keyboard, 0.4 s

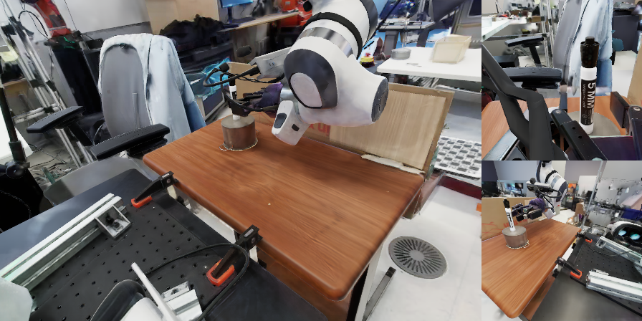R -30 231 642, -67 18 72, 73 1 68, 50. Camera 356, -6 54 84, 99 11 0

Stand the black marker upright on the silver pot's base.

> d34 r32 s37 x1
